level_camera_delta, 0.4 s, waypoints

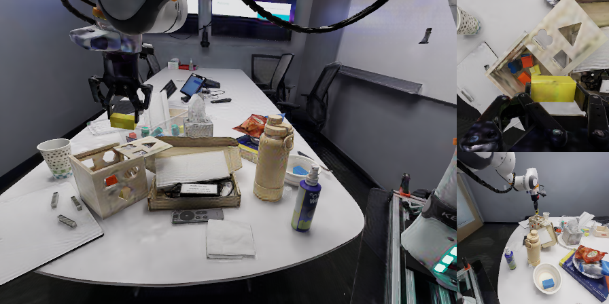R -263 195 562, -16 98 10, 98 15 10, 58. Camera 443, 2 45 89, 100 -5 0

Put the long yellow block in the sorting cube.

R455535494503500498460
